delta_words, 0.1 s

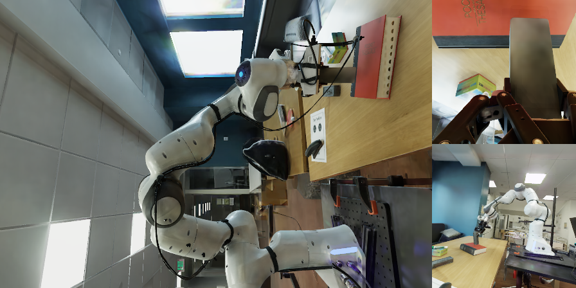R 762 332 -434, 47 85 -24, 46 -1 89, 50. Camera 499, 97 -5 -25, 5 100 0

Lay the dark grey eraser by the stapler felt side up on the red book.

R left 3 down 4 away 6 tipaway 7 cw 1 tipleft 14 close 40
